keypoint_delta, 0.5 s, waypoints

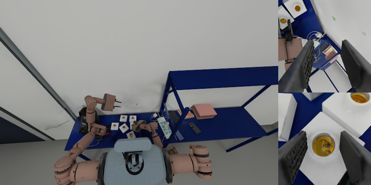R -77 1177 580, -47 75 46, 71 1 70, 41. L -206 854 639, 60 72 36, 19 -56 81, 36. Camera 1219, -1 73 69, 100 1 0

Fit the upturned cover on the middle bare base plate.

R500499499479500477524501520 L500500500501497504499502497
